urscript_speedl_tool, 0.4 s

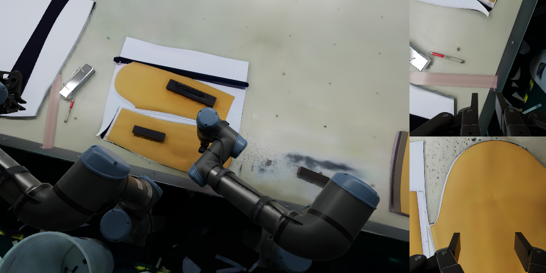R 8 1145 313, 0 100 0, -31 0 -95, 62. L -667 905 389, 0 100 0, 10 0 -100, 21. Camera 1261, 0 96 29, 100 0 0

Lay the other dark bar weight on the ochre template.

speedl(in_tool([0.290, -0.017, -0.015, 0.00, 0.00, 0.04]), a=5) # right
rq_move(74) # right
speedl(in_tool([0.000, 0.000, 0.000, 0.00, 0.00, 0.00]), a=5) # left
rq_move(194) # left
